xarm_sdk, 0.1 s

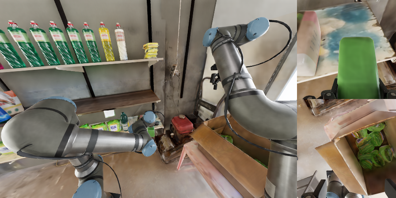R 462 -425 550, -25 0 -97, 0 -100 0, 87. L 506 62 185, 62 6 -79, 10 -100 1, 56. Camera -101 -26 761, 89 14 -43, 12 -99 -7
right.set_servo_cartesian([462.2, -425.2, 550.3, -179.7, 14.5, 0.3])
right.set_gripper_position(845)
left.set_servo_cartesian([506.5, 62.1, 184.8, 179.5, -38.2, 6.0])
left.set_gripper_position(543)

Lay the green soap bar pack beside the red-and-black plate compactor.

right.set_servo_cartesian([462.2, -425.2, 550.5, -179.7, 14.5, 0.3])
right.set_gripper_position(850)
left.set_servo_cartesian([544.0, 60.3, 175.7, 179.7, -38.2, 5.9])
left.set_gripper_position(155)
